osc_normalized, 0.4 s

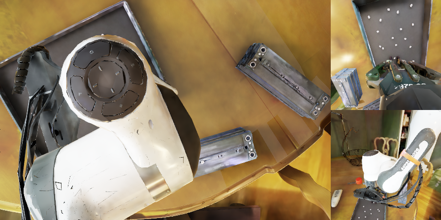R 574 224 23, -1 0 -100, 96 29 -1, 22. Camera 583 223 681, -9 -15 -98, 2 -99 15

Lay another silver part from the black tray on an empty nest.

[0.001, 0.002, -0.002, 0.000, 0.000, 0.000, 0.50]
